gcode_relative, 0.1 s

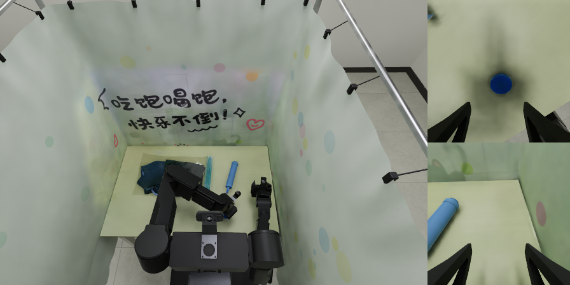R 413 -265 123, 89 -5 -45, -5 -100 0, 60. L 266 -73 70, 4 -4 -100, -70 -71 0, 60. Camera -154 -36 1358, 56 2 -83, 1 -100 -2

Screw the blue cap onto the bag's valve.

T1 G91 G1 X0.0 Y0.0 Z0.0 A0.0 B0.0 C0.0 S60.2
T2 G91 G1 X-0.3 Y-1.2 Z-0.5 A0.0 B0.2 C0.0 S59.4
